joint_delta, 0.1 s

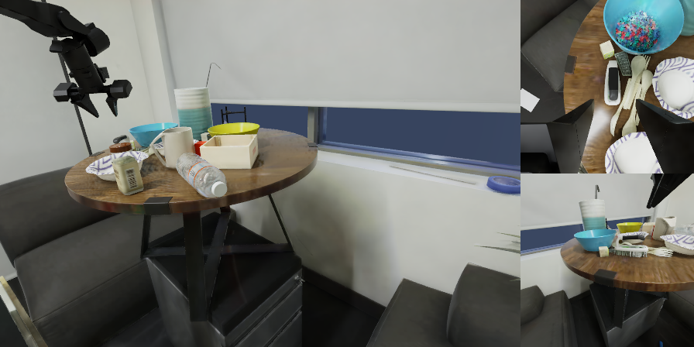R joints 23 112 101 -54 -9 -17, 423 205 147, 32 29 -90, 67 -74 0, 49. Camera 76 -619 230, 74 56 -36, 59 -81 -5

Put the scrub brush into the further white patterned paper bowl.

R500519490531497493501
